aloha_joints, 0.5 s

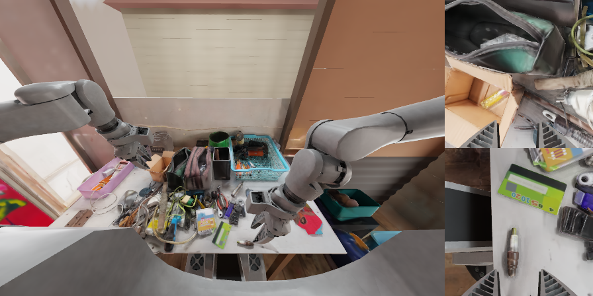R joints 22 -64 -121 -158 90 -63 -14, -23 -96 76, 2 24 -97, 100 -5 1, 38. L joints 98 88 -23 -131 -1 50 -78, 211 370 204, 35 -1 -94, -92 -18 -35, 36. Base. Camera -230 26 579, 84 0 -55, 0 -100 1
[1.704, 1.542, -0.408, -2.290, -0.022, 0.880, -1.366, 0.30, 0.388, -1.116, -2.120, -2.756, 1.571, -1.092, -0.238, 0.31, 0.000, 0.000, 0.000]

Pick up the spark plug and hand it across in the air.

[1.704, 1.542, -0.408, -2.290, -0.022, 0.880, -1.366, 0.30, 0.218, -1.018, -2.180, -2.668, 1.580, -0.992, -0.433, 0.26, 0.000, 0.000, 0.000]
